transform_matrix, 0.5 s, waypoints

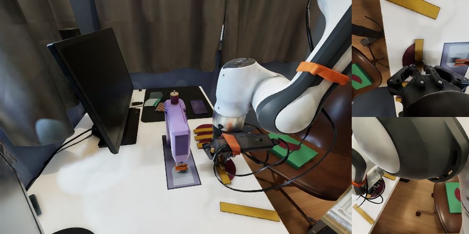R 348 386 22, 0 0 -100, 38 93 -1, 25. Camera 98 691 460, 74 -39 -55, -48 -88 -2
matrix: -0.926 0.377 -0.003 0.348 0.377 0.926 -0.004 0.386 0.002 -0.005 -1.000 0.022; gripper: 0.025

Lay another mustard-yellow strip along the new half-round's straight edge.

matrix: -0.926 0.377 -0.004 0.348 0.377 0.926 -0.004 0.385 0.002 -0.005 -1.000 0.024; gripper: 0.015
